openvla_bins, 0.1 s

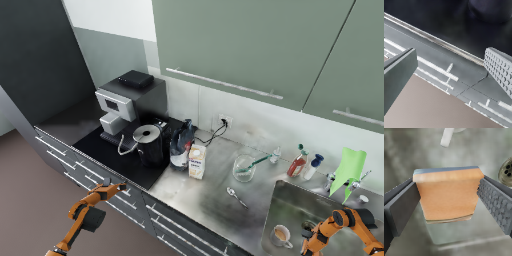R 517 543 826, 6 75 66, 64 -54 55, 59. L -373 276 920, 2 2 100, 100 -2 -2, 73. Base. Camera 1098, 0 -75 -66

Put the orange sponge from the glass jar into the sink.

129 132 132 128 124 126 169 128 128 128 128 128 128 255 128 128 128
